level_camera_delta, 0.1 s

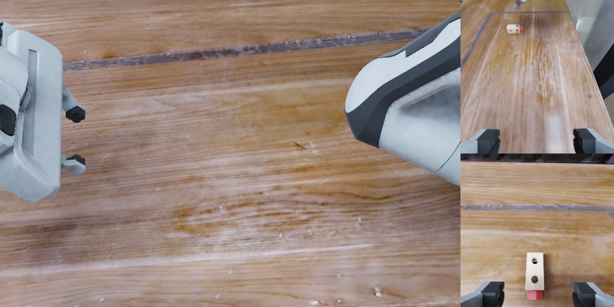R 275 767 616, -4 85 52, 99 -1 11, 55. L -183 703 492, 57 82 6, 11 0 -99, 61. Camera 893, 0 83 56, 100 0 0

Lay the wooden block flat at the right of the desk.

R497500491498500502499 L500500500500500500499
